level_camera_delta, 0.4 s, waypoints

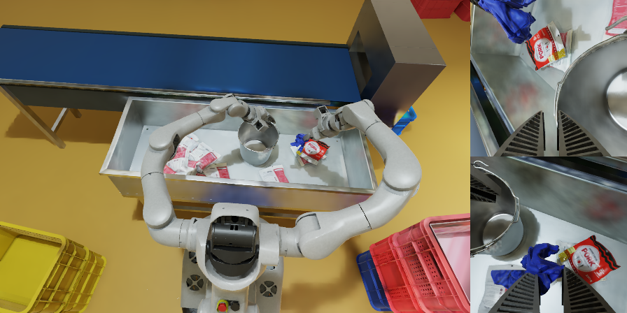R 375 1002 733, -14 92 38, 95 1 33, 32. L 206 1034 849, 62 72 31, -64 69 -33, 18. Camera 1285, 1 85 53, 100 -1 0

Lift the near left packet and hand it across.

R479498506500499500468 L438479482497477503502
